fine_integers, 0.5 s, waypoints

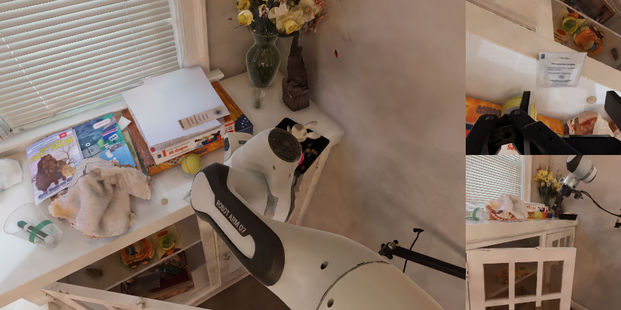R 650 -254 467, 48 12 -87, -24 97 0, 79. Camera 307 4 1153, 45 -43 -78, -69 -72 1
65046,-25352,46702,-3168,26037,792,7903

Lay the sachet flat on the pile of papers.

69538,-23971,41465,-3124,26041,839,7939
